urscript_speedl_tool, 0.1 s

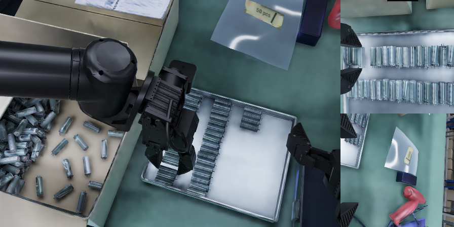R 286 622 284, 6 59 81, 100 0 -8, 108. L -1 737 252, -3 99 -11, 95 -1 -31, 40. Camera 783, 0 89 45, 100 0 0

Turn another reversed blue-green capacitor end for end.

speedl(in_tool([0.000, 0.000, 0.000, 0.00, 0.00, 0.00]), a=5) # right
rq_move(0) # right
speedl(in_tool([0.000, 0.000, 0.000, 0.00, 0.00, 0.00]), a=5) # left
rq_move(187) # left
